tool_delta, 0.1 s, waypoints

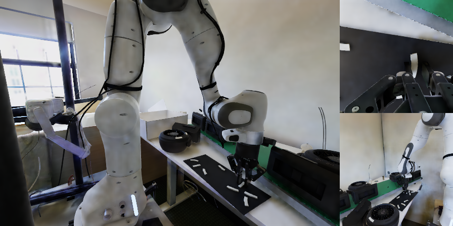R 285 360 465, 0 100 0, 60 0 -80, 22. Camera 381, 0 20 98, 100 -1 0

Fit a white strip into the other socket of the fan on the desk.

R500499491501499501501
